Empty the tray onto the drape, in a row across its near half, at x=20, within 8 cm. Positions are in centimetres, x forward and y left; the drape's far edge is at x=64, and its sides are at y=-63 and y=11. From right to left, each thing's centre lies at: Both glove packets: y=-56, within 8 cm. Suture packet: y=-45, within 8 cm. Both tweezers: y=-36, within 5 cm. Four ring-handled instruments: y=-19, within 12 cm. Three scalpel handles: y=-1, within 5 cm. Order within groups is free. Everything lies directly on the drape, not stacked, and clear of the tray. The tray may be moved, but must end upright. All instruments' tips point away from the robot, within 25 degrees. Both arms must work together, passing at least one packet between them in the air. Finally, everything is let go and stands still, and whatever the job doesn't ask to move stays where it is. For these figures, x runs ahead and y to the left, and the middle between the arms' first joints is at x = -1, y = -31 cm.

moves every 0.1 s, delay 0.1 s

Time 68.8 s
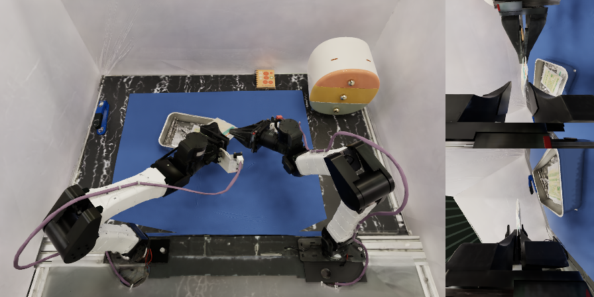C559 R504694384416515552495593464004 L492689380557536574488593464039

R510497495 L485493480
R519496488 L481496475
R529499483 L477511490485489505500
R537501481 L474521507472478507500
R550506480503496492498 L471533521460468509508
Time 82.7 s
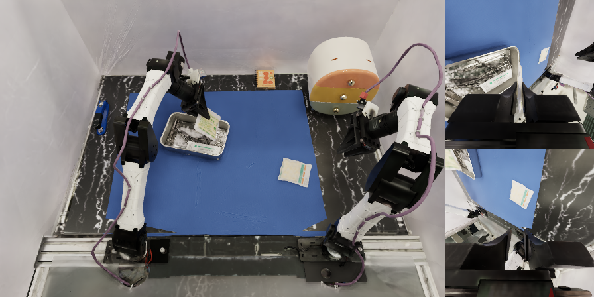C559 R589693363445582514583555503031 L484702406569572499570432481008

hold
hold
hold
hold
hold
hold
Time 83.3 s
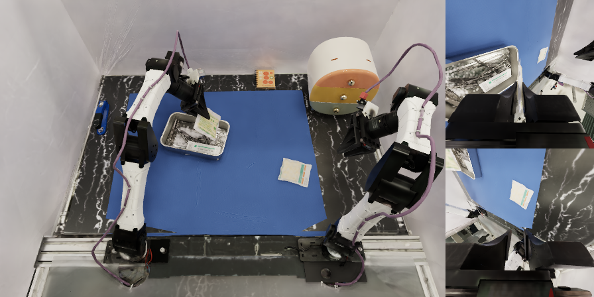C559 R589693363445582514583555503031 L484701406570571499570431481008

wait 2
L520496483499498498493
L540491465499497496493
L557485450498495494493
L572466447504495491493
L575458455508493489493
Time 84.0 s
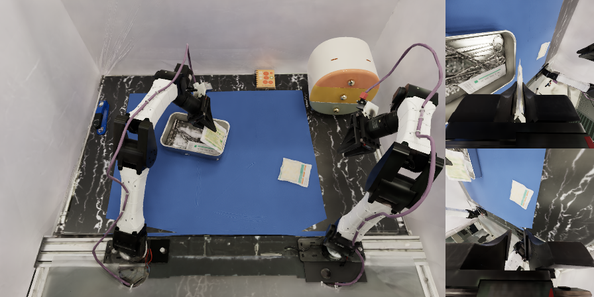C559 R589693363445582514583555503031 L496704390570571493570430488008

L571463458507491488493
L567477462503489488493
L566489464501488490493
L566498468502488491493
L566502471503488492493
